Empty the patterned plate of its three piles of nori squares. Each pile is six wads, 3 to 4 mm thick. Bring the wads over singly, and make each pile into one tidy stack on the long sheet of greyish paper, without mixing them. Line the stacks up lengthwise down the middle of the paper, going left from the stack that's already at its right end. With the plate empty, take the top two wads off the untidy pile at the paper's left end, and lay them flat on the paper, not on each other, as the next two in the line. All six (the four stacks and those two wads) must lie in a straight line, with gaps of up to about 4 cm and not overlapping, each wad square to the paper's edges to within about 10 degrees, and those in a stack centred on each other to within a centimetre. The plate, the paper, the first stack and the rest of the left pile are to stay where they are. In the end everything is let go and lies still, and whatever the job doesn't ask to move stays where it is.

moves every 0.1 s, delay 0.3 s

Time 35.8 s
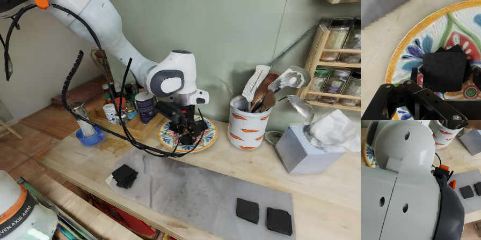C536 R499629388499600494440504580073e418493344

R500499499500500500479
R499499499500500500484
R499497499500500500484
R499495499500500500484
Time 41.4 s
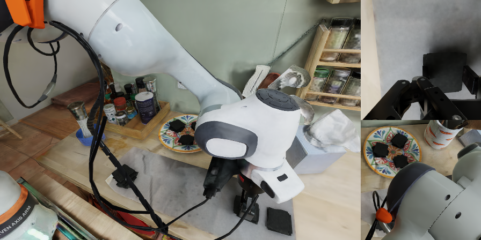C536 R536631314498600501539500592050e437502328

R505502499499503499490
R505502499499503499490
R504502499499503499490
R504502499499502499526
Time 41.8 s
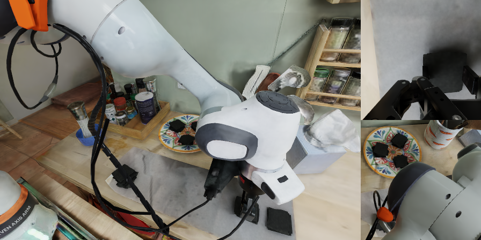C536 R537631314499600501540500592050e438502328

R503502500499501499526
R502501500499501500526
R501500500500500500517
R500499499500500500509
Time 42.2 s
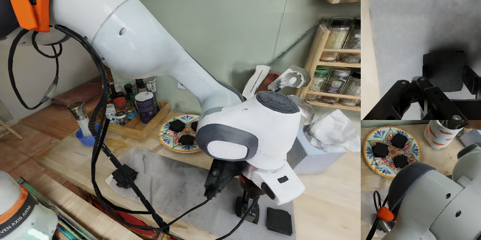C536 R538631314500600501542500591058e438503328

hold
hold
hold
hold
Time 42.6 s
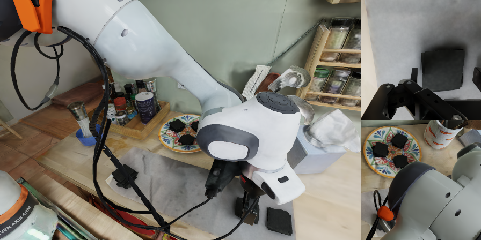C536 R538632314500600500542500591076e438502328

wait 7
R498492501
R498486501
R491474513499495500500
R483465524499491501500
R469466546499482502500
R456470563499475503500
R446479573498466503500
R441487577498460503500
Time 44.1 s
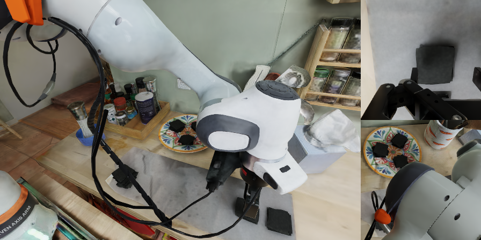C536 R538624319501600500535500594076e434499329

R440492575498456503500
R443496572498453503500
R446498570498453502500
R448501569498453502500
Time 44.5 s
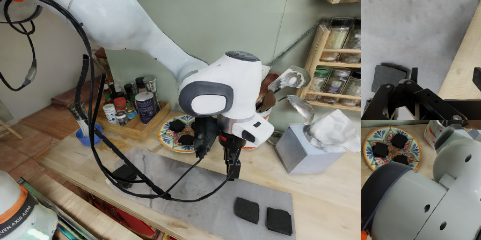C536 R525619345499600498499502600076e425493333

R450505568498457501500
R452508568498461501500
R458514559498469500500
R465519550499476500500
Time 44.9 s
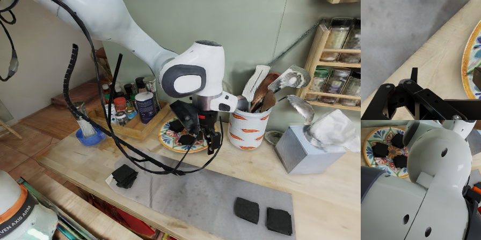C536 R511619369497600495454503589076e419490336

R478523529499485500500
R489527513499491500500
R498524500499495499500
R501520496499497499500
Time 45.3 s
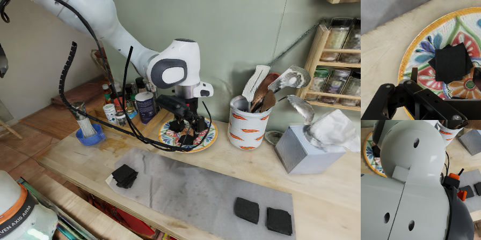C536 R499622388498600494432503574076e416490341

R501514496
R501511497
R500508497
R500508497
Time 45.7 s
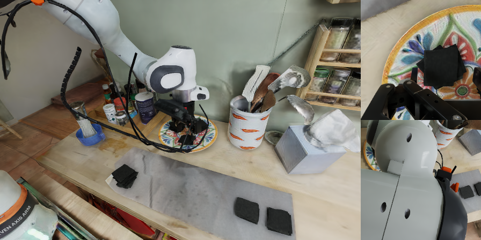C536 R498627389498600494431503572076e417492343

R500508497
R500508497
R500508497
R500508497
R500507498
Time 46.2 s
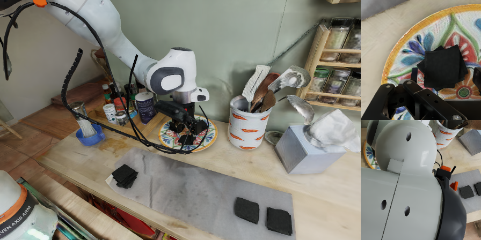C536 R498628389498600494431503572076e418492343

R500506498
R500504498
R500502499
hold
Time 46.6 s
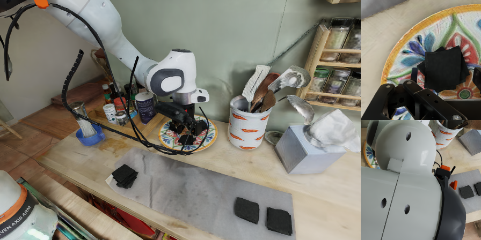C536 R498629389498600494430504571076e418493344

hold
hold
hold
hold
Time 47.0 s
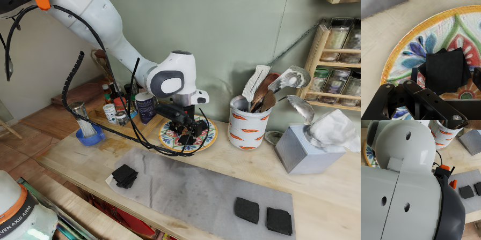C536 R498630388499600493429504571076e418493344

hold
hold
hold
hold
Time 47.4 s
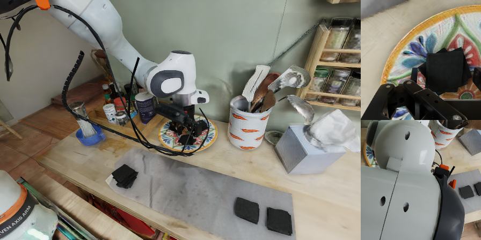C536 R498630389499600493429504570076e418493344

R499500500500500500460
R499500500500500500460
R499500500500500500461
R499500500500500500470
R499500500500500500480
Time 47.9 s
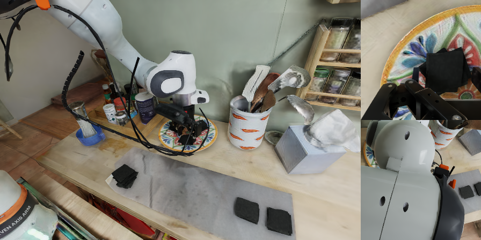C536 R498630389499600493429504570064e418493344

R500500500500500500489
R499498500500500500491
R499495500500500500491
R500489500500502500491
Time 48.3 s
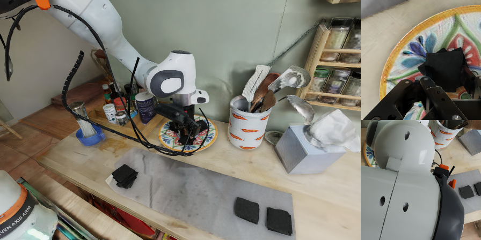C536 R498630389499600493429504570044e418493344

R500483499500503500490
R502473494501512500490
R504465488502521500490
R512463469503531500490
R519464453503538500490
R522473444503541501490
